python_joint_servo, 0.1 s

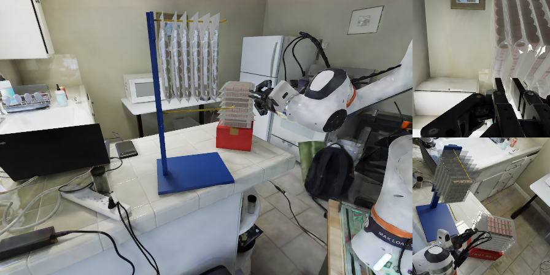R joints 4 -36 -8 -158 -135 135 48, 506 -121 290, 84 -54 0, 0 0 -100, 16. Camera 264 652 466, 46 -78 -42, -86 -51 0
arm.servo_j([0.078, -0.626, -0.143, -2.756, -2.353, 2.348, 0.846])
arm.gripper.move(0.016)

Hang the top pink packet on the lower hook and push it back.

arm.servo_j([0.084, -0.622, -0.147, -2.755, -2.359, 2.344, 0.851])
